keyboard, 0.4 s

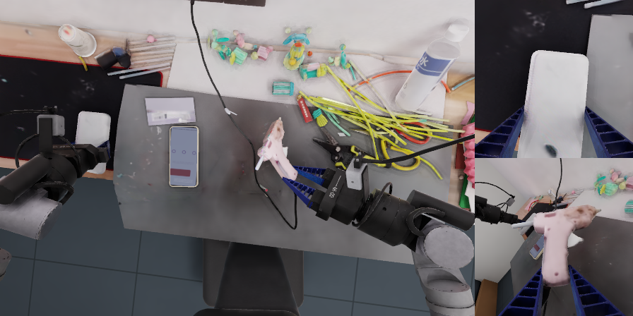R 89 583 -33, -86 27 43, 50 59 63, 35. L -407 661 41, -7 88 48, 100 7 2, 79. Camera 699, -5 100 0, 100 5 0

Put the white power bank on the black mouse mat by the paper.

R> x35 L> d45 r1 s14 q2 x41
